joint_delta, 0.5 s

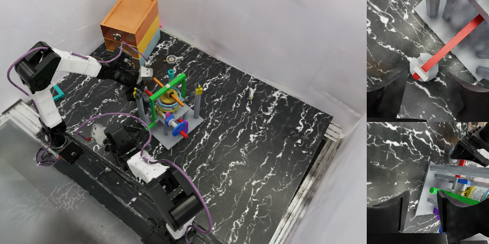R joints 76 85 46 1 14 -47, 164 59 116, 42 67 -61, 73 15 67, 50. L joints -8 97 50 -5 29 32, 370 183 52, 46 -56 -69, -78 -63 0, 68. Camera -167 -423 1105, 42 31 -85, 60 -80 1

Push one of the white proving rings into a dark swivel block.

R496495498498500499501 L504488512486505504501
